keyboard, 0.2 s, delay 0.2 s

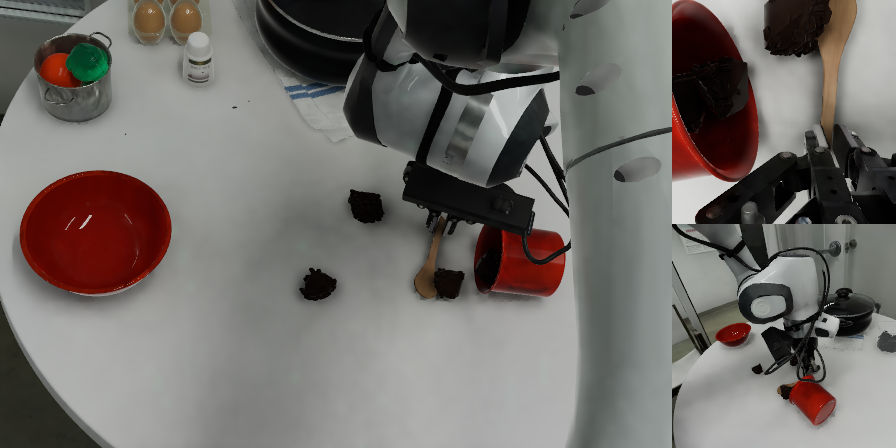R 260 846 607, 2 100 -2, -96 2 30, 9. Camera 862, 12 81 57, 99 -15 0

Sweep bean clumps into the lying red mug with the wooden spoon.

> d6 f1 q1 x9
